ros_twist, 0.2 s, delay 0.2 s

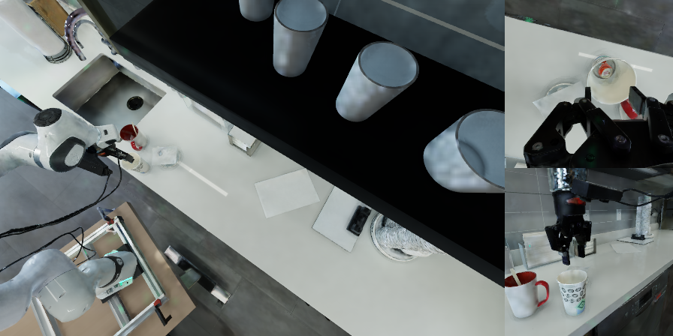R 349 317 167, 2 -1 -100, -50 87 -2, 57. Camera 593 -266 982, 19 23 -95, 78 -63 0

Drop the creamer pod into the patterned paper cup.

twist: {linear: {x: -0.017, y: -0.046, z: 0.104}, angular: {x: 0.01, y: 0.01, z: 0.02}}
gripper: {position: 0.088}
